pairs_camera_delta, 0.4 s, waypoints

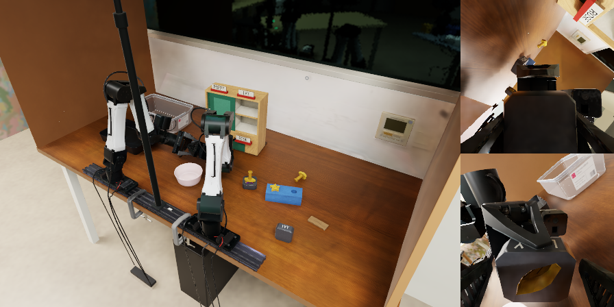R -147 -23 1434, -75 -26 61, 59 18 79, 92. L -152 -25 1439, 94 31 -12, 31 -95 -2, 60. Camera 901, -1 -82 -57

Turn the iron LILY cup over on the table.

R: position x=+0 y=+0 z=+0 rotation rx=+0.1 ry=+0.0 rz=+0.1 grip=-63 | L: position x=+0 y=+0 z=+0 grip=-41
